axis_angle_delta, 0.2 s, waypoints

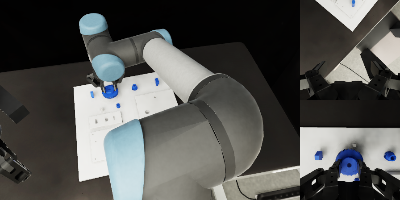R 700 96 56, 1 0 -100, 13 -99 0, 31. L 334 248 309, 3 1 -100, -68 -73 -2, 85. Camera 144 -13 756, 57 -4 -82, -9 -100 -1

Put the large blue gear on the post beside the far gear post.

right position: -0.1 0.0 -0.2; rotation: -0.25 0.97 -0.06 0.1; gripper: 0.0
left position: 0.0 0.0 0.0
